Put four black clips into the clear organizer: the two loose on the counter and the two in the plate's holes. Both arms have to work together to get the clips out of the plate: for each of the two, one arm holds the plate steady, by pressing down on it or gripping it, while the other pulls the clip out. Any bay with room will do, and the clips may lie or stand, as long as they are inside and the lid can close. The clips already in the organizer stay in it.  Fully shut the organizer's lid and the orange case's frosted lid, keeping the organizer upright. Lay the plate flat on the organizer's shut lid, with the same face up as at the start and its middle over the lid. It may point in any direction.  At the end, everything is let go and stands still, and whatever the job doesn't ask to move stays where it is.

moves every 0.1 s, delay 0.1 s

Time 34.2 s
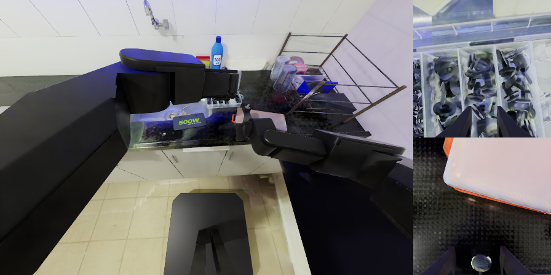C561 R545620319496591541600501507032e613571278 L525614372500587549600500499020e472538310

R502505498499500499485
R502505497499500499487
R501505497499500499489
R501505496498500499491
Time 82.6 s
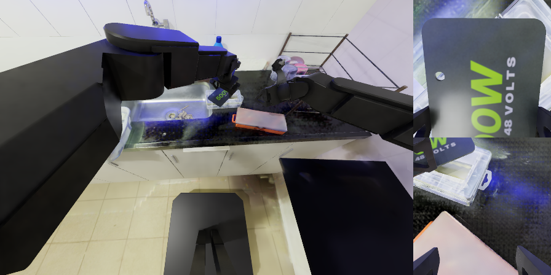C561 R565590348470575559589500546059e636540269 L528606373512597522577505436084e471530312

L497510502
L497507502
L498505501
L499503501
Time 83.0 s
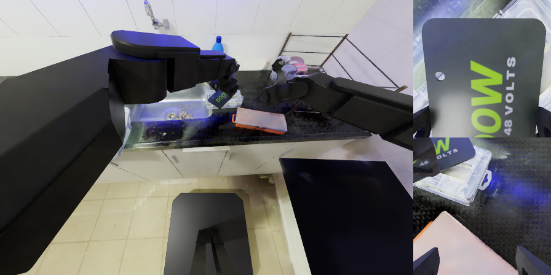C561 R565590348470575559589500546059e636540269 L528609373512597521577504436084e472532311

L498502501
L498502500501500501514
L498502500501500501511
L499502500501501501507
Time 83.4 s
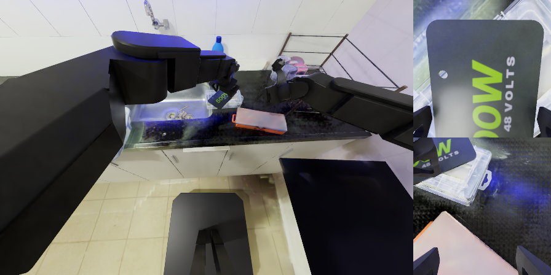C561 R565590348470574559589500546059e636540269 L528609373512597521577504437091e472532311

L498502500
L498502499
L499502499
hold
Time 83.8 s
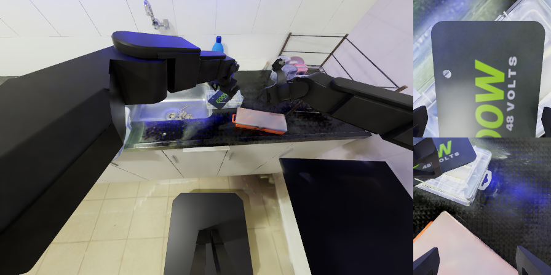C561 R565590348470574559589500546059e636540269 L528609374512597522577505437094e472532311

hold
L499498500
L500495500
L499486499500500500506
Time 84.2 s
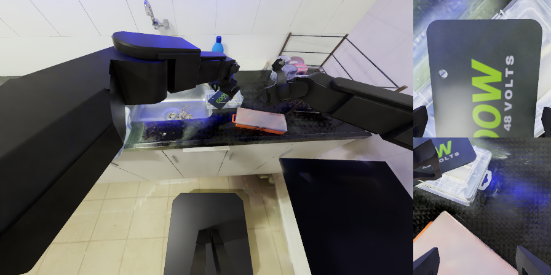C561 R565590348470574559589500546059e636540269 L528610373512597522577505436094e472532311

L497477499500500500506
L491466492
L485457489
L483455478
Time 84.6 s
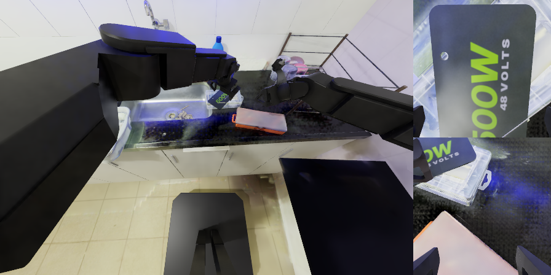C561 R565590348470574559589500546059e636540269 L525605370509597521577507437099e467528312

L486457471
L493467474501503498500
L498475483501503498500
L500485493
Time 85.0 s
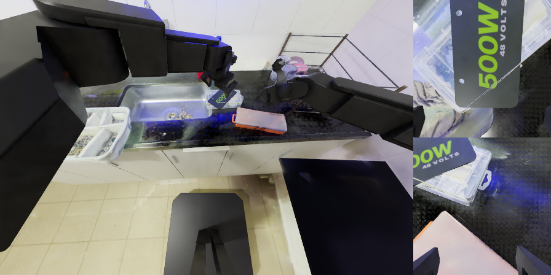C561 R564590348470574559589500546059e636540269 L519594361510597522577507436099e453520312

L500488500
L499489505
L498489505
L499489505
L499489505
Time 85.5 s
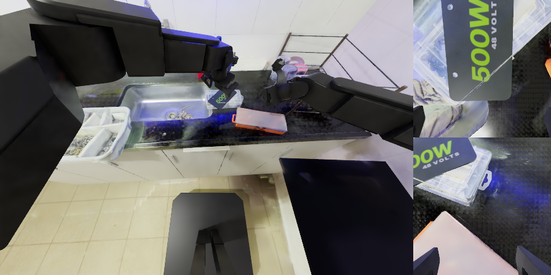C561 R565590348470574559589500546059e636540269 L520593359510597521576506435099e452520312

L499490504
L499495502
hold
hold
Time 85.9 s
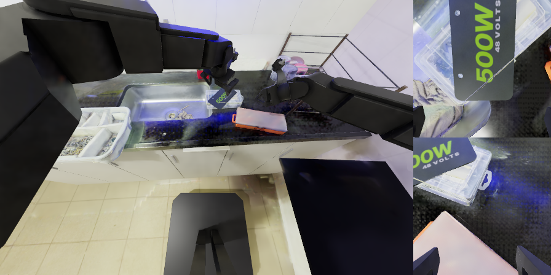C561 R565590348470574559589500546059e636540269 L519591360511597522576506436099e451518312

hold
hold
hold
hold
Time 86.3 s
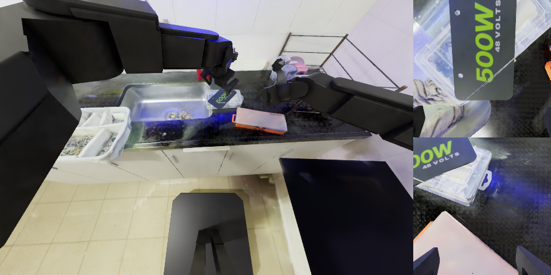C561 R565590348470574559589500546059e636540269 L519591360511597522577506436099e451518312

hold
hold
hold
hold
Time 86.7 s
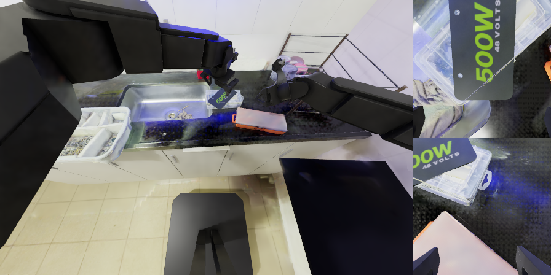C561 R565590348470574559589500546059e636540269 L519591360511597522577506436099e451518312

hold
hold
hold
hold
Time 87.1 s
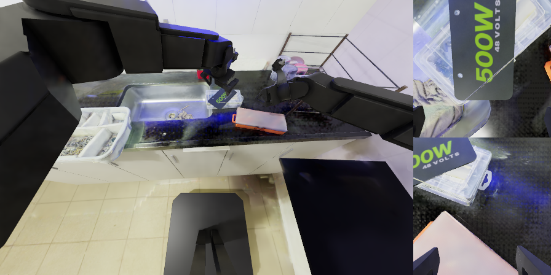C561 R565590348470574559589500546059e636540269 L519591360511597522577506436099e451518312

done
